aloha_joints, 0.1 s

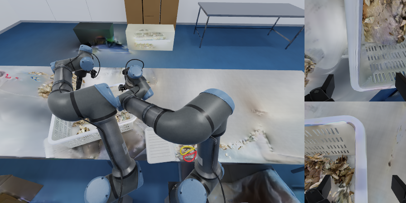R joints -49 -110 -95 -34 87 21, 635 160 227, 41 30 -86, 35 -92 -15, 88. L joints -63 -125 -62 -87 121 95, 633 540 239, -30 43 -85, -92 -38 13, 88. Camera -67 -30 923, 65 1 -76, 2 -100 1
[-1.096, -2.182, -1.086, -1.524, 2.117, 1.655, 1.00, -0.848, -1.919, -1.666, -0.587, 1.525, 0.374, 1.00]

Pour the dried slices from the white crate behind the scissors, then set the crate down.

[-1.106, -2.223, -1.052, -1.533, 2.142, 1.672, 1.00, -0.848, -1.919, -1.666, -0.587, 1.525, 0.374, 1.00]
